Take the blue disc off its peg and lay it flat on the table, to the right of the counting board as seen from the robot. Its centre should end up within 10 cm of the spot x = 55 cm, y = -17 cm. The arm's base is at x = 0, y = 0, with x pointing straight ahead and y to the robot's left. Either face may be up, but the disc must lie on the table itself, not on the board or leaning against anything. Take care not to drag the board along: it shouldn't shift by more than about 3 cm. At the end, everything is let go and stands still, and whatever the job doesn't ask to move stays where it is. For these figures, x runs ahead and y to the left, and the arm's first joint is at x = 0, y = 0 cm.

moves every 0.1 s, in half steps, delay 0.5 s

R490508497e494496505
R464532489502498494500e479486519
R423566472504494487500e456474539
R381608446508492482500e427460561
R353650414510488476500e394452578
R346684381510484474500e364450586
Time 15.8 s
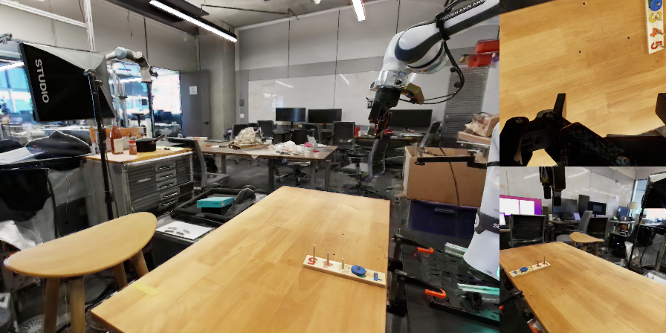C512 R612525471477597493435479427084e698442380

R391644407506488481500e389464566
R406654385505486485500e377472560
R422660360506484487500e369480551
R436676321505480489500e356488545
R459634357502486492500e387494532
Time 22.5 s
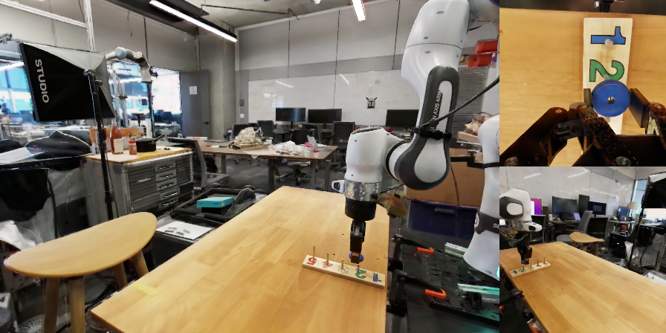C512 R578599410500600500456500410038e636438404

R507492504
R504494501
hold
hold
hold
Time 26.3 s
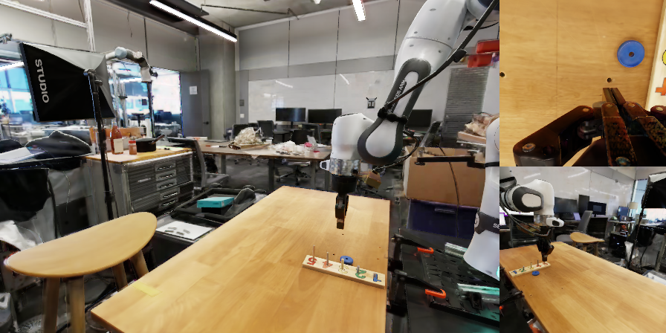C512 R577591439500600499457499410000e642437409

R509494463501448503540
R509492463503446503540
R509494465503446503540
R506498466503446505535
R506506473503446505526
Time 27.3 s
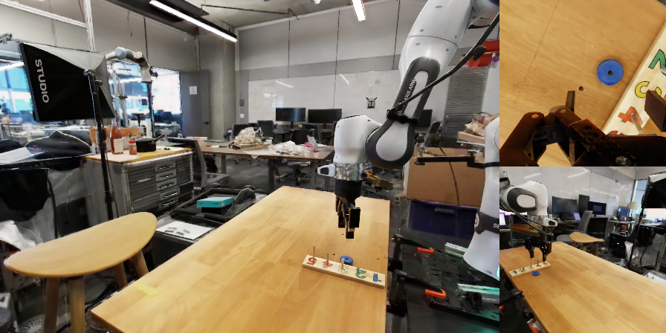C512 R578592429502600498500498400072e642436407

R499540497503444503500
R496542499503444503500
R495542503503444503500
R494542506501444504500
R491540510501444504500
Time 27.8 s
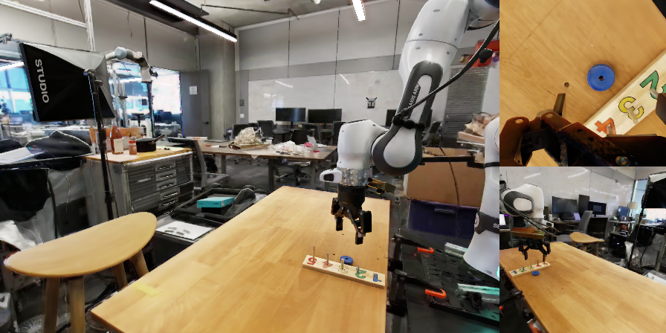C512 R579596426501600499532499405084e640437407

R488540511501444504500
R486538510501460504500
R487536508501476504500
R487532508501486504500
R487528507501490503500
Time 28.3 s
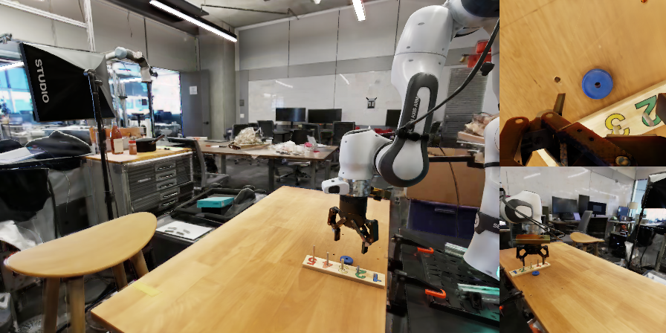C512 R580603424501600500561499421084e633440411

R486526504501492503500
R484524503503494505500
R484522503503494505500
R487516502501496504500
R487510502
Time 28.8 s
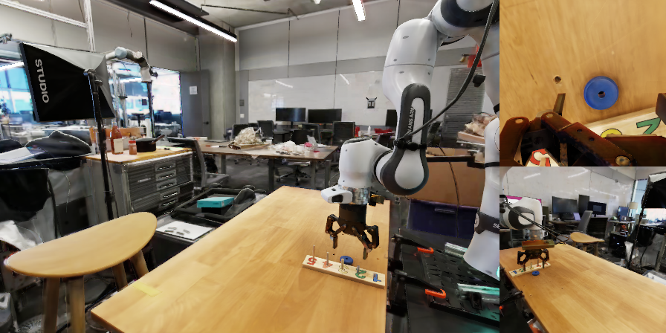C512 R581608425501600500574499433084e627444414

R487506502
R487502502501496504500
R487502502501496504500
R487502502501496504500
R489502503
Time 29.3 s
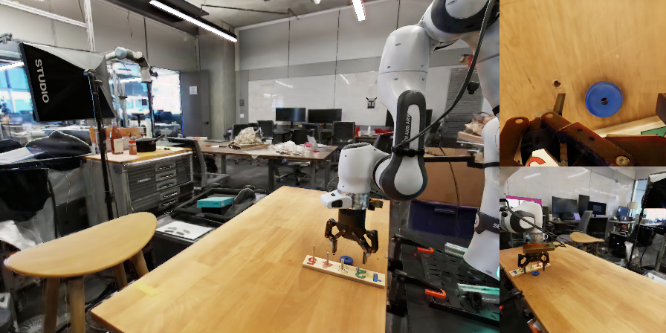C512 R581612426502600500575499434084e624446415

R495502503
R497502503
hold
hold
hold
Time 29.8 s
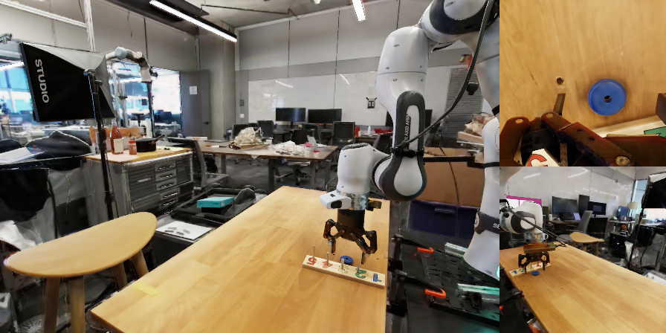C512 R579612425501600500577500436084e623446416

hold
hold
R503498499500500500460
R503498499500500500460
R503498497500500500460
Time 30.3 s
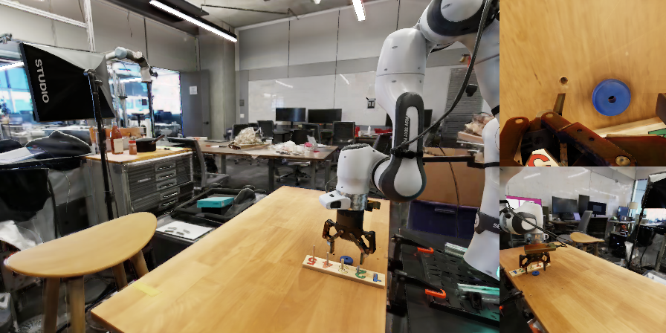C512 R579612426500600500577500436084e622447416

R503498497500500500460
R503498497500500500460
R503498499500500500460
R505494497500500500460
R508490496500500500463
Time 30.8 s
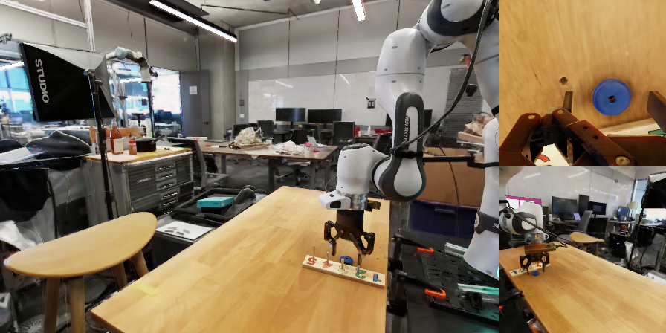C512 R579612426500600500577500436066e622447416

R510480495500500500463
R510472495500500500463
R510456495
R512444495
R513424506
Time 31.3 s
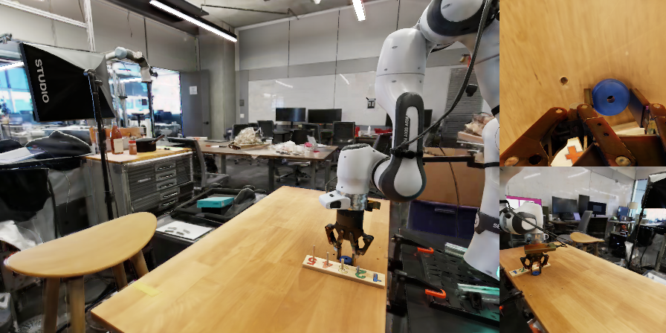C512 R579612426500600500576500436037e623447416

R514410515
R516426515
R520446510
R522470503
R523484494
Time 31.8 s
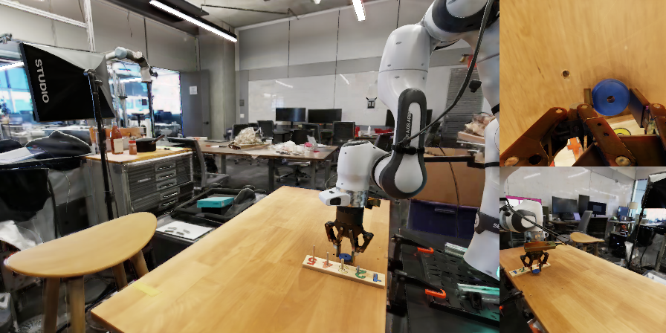C512 R578609425499600500576501435037e626445416

R521490494
R518492495
R513490498
R508490500
R504494501
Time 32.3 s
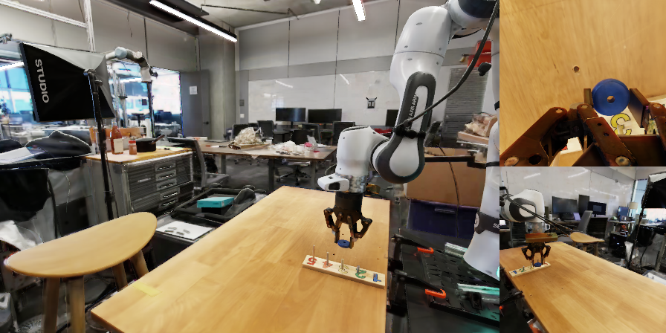C512 R577600428498600501575502434037e636440412

hold
hold
hold
hold
hold
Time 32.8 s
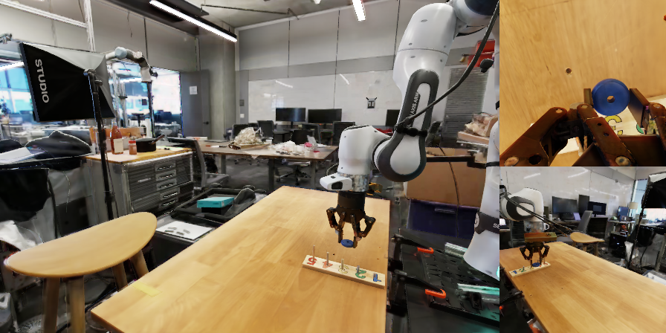C512 R580599427500600500576500435037e637439411

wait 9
R494480519
R491458541
R488452565
R485450581
R485458588
R487468590
R486476592
